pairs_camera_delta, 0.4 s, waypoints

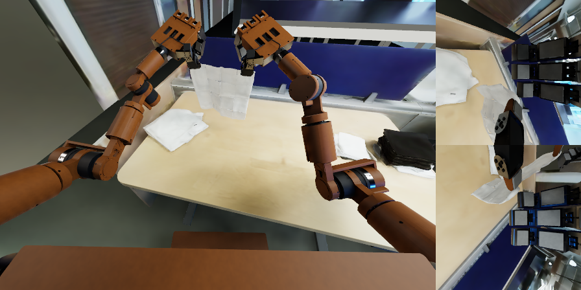R 117 -326 628, 6 38 92, -33 88 -34, 8, tips -135 -60 124, -119 -79 110, -85 -96 110, -65 -123 100. L -95 -377 674, 6 37 93, -20 -91 37, 8, tips -134 69 120, -116 86 109, -83 103 107, -59 126 100. Base. Head 0 49. Camera 645, -1 -67 -74

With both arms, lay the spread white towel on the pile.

R: position x=+0 y=+0 z=+0 grip=-1 thumb thumb_x=+0 thumb_y=+0 thumb_z=+0 index index_x=+0 index_y=+0 index_z=+0 middle middle_x=-1 middle_y=-1 middle_z=+0 ring ring_x=-1 ring_y=-1 ring_z=+0 | L: position x=+0 y=+0 z=+0 rotation rx=+0.0 ry=+0.0 rz=-0.1 grip=-1 thumb thumb_x=+0 thumb_y=+0 thumb_z=+0 index index_x=-1 index_y=+1 index_z=+0 middle middle_x=+0 middle_y=+0 middle_z=+0 ring ring_x=+0 ring_y=+0 ring_z=+0 | base forward=+14 left=+13 turn_left=+1.7 | head pan=+0.0 tilt=-0.1
